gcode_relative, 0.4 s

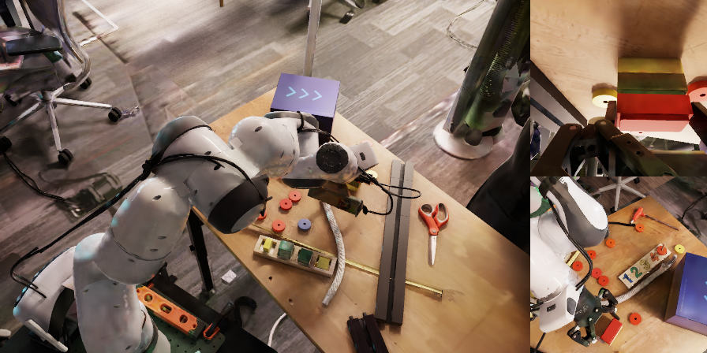R 705 -158 58, 58 7 -81, -13 99 0, 64. Camera -150 -483 1135, 51 37 -78, 59 -81 0

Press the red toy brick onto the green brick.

G91 G1 X0.2 Y-0.1 Z-7.7 A0.0 B0.0 C0.0 S23.6
